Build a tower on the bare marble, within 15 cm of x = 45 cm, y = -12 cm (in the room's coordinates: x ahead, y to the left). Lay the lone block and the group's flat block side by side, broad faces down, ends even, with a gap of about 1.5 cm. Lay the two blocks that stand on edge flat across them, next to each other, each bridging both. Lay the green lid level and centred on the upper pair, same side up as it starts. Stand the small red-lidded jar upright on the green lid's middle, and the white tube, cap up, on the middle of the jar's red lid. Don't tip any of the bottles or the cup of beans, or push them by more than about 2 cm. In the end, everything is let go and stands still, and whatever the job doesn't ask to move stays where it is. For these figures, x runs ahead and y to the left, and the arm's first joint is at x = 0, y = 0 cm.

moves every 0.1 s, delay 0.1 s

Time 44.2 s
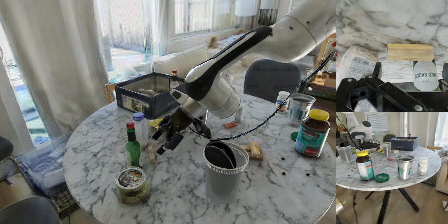C527 R488615409432572485522501402089e615502380

R482521502
R486518501
R490516499498500502500
R492513500
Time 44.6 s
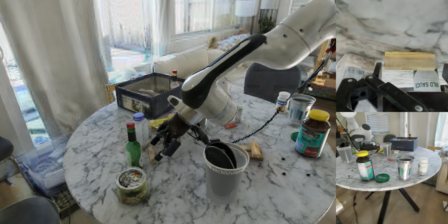C527 R487619407432572485521500402089e613505381

R492510501
R491508502
R491506503
R491506503
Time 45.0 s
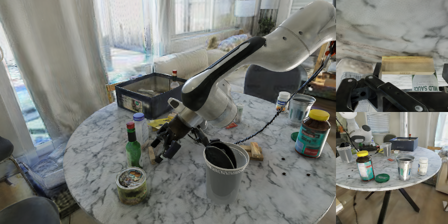C527 R487620407432572485521500402089e613507381

R491506503
R492506502
R493505501
R495503500
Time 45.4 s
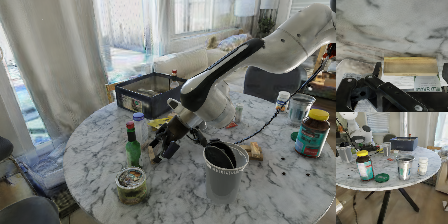C527 R485621408431571485521500402089e613509382

R498501500
hold
R501498500
R502498500
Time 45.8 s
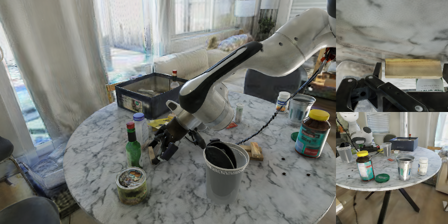C527 R484622408431570485521500402089e612510382

R502498499
R502498499
R502498499
R502498499
R502498499
R502498499
R502498499500500499460
R502498499500500499460
R502498498500500499460
R502499497499500499460
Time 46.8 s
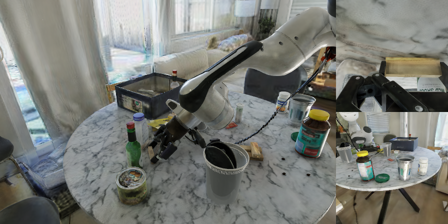C527 R484621408431571485521500402076e612510382

R502500497499500499460
R502500498499500500460
R508489497498500500460
R515479496
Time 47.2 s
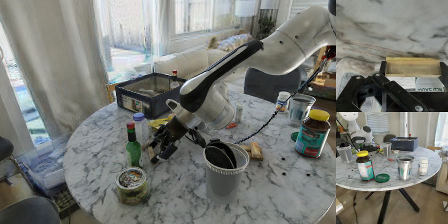C527 R485621408431571485522500402076e613507381

R536476499499503492490
R555477501500505486490
R572482502503508474490
R582486501506511464490
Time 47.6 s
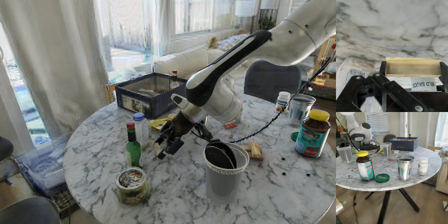C527 R496617408438577486519497402076e612497375

R583486501508512458490
R578480502510512455490
R568475503510511456490
R562477504507512457490
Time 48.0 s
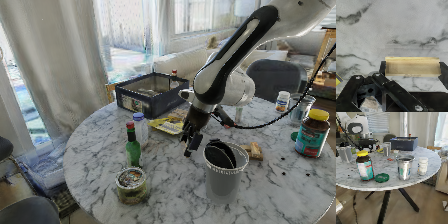C527 R521615410477597496508498400076e601477357

R562486503504513458490
R562496505502513458490
R562503507500512458490
R561507508499512457490
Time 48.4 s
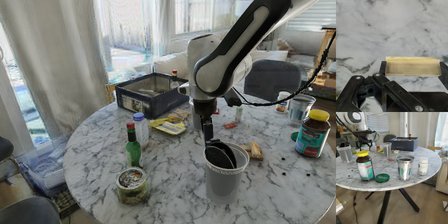C527 R542608410521598499493501400076e594470344

R563508508497511458490
R565510509495511458490
R562512509494509464490
R557514509494507470490
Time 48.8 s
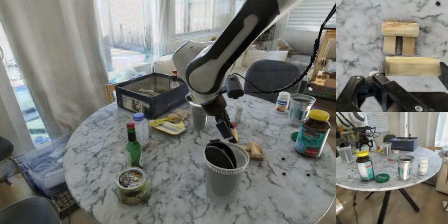C527 R564604410559580490481502402076e588474346

R538523505495503483490
R522531500496501493490
R507528498497499498490
R500522498497499499490
